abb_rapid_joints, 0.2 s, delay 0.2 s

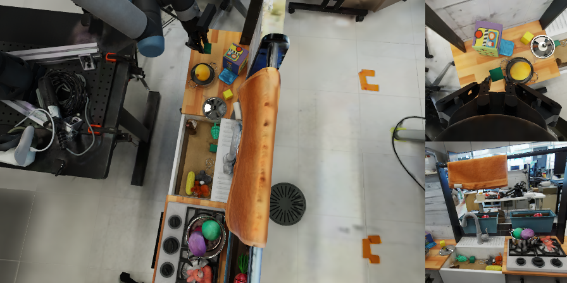R joints -163 -44 105 -166 -100 32, 595 280 98, 29 -10 -95, -27 -96 1, 30. Camera 715 -261 922, -3 21 -98, 99 15 0
MoveAbsJ [-162.6,-43.9,105.4,-166.2,-100.5,31.7], vmax, fine, tool0;
g_MoveTo 30.3;

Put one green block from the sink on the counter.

MoveAbsJ [-158.2,-35.4,101.0,-170.0,-102.7,38.0], vmax, fine, tool0;
g_MoveTo 0.3;
